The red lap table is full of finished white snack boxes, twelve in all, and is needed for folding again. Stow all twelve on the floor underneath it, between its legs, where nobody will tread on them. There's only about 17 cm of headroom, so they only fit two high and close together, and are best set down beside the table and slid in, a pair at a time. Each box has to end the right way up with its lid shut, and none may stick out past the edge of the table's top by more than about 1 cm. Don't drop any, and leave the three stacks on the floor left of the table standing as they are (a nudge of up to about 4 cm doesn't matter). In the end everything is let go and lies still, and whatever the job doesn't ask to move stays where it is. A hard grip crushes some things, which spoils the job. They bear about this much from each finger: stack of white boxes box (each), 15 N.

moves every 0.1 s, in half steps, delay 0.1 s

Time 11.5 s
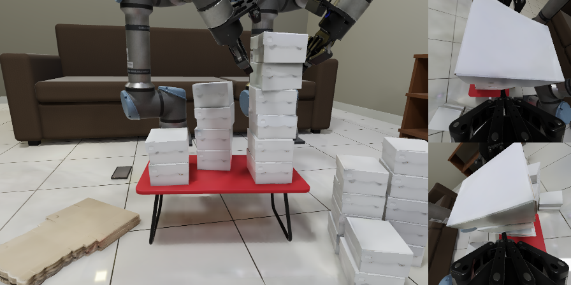C517 R527508453549572548509551414000 L563508456452584526490465593001

R508500503 L492500501
R508500503 L490500500
R508500501 L490500500
R508500501 L490500500
R508500501 L490500500
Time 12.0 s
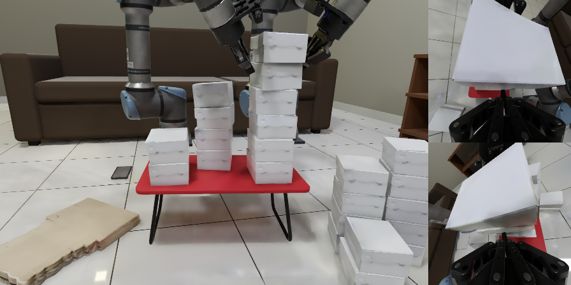C517 R529508453549572548509550414000 L562508456452584526490465593001

R506500501 L492500501
L494500501
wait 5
R502500500 L496500499
hold
hold
hold
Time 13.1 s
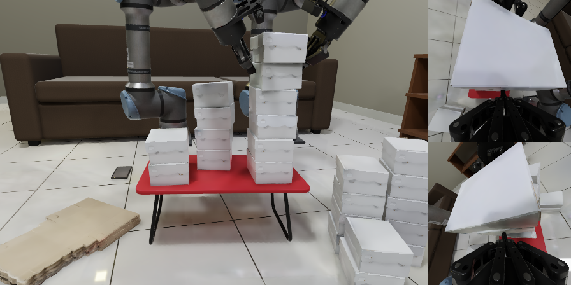C517 R529508453549573548509550414000 L561508456452584526490466593001

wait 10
R502488500 L498486502
R502476500 L496474501
R504464501 L496464501
R504462501 L496462499
R504468501 L496472499
R504478503 L496480499
R502486502 L496488499
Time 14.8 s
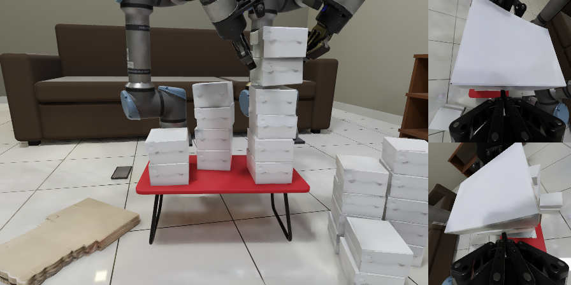C517 R529505453549573548509551414000 L561504456452584526490466593001

R502490502 L496494499
R502492500 L496496499
R502494500 L496498499
R502494500 L496498499
R502494500
R502496500
R502496500
R502496500
R502496500
R502496500
R502496500
R502496500
R500494490 L492498489
R495492481498502498500 L487496478
R491490470 L485494467
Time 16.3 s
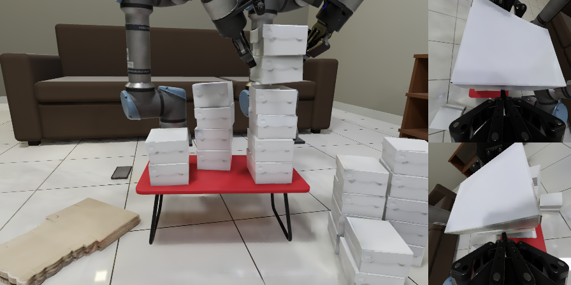C517 R529504453549573548509551414000 L561503456452584526490466593001

R488488462 L482492461500502502500
R486488459 L479492456
R485488457500502498500 L479492454
R485488457 L479492454500504502500
R488490464500504498500 L482492461
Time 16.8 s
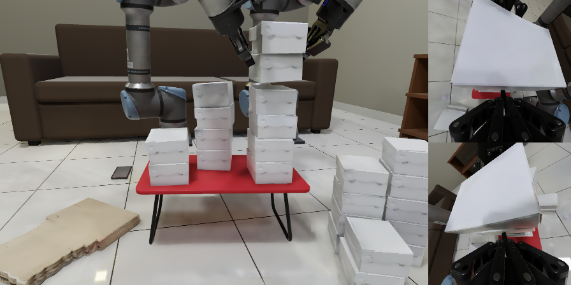C517 R527502448550573547508550414000 L559502450452584526491466593001

R488490464 L482492461
R488490464 L482492461
R488490462 L480492458
R486490459500504500500 L479492456500502502500
R485490457 L479492454
